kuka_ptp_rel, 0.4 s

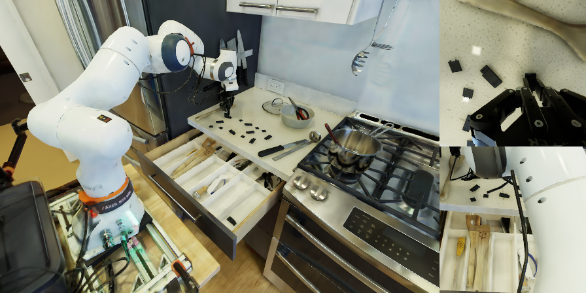R joints 22 60 -11 -66 11 124 87, 732 199 25, -2 -1 -100, 98 22 -2, 17. Camera -77 -525 638, 56 55 -62, 69 -72 -1

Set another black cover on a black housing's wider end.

PTP_REL {A1 -0.09, A2 -0.12, A3 0.21, A4 -0.25, A5 -0.20, A6 0.24, A7 0.06}
GRIP(0.1)
